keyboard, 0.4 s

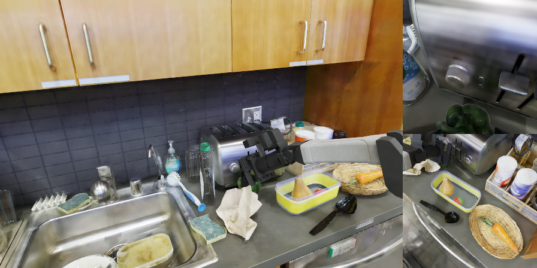R 157 466 756, -48 59 65, 82 4 57, 74. Camera 532, -2 33 94, 100 6 0

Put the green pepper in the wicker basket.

-
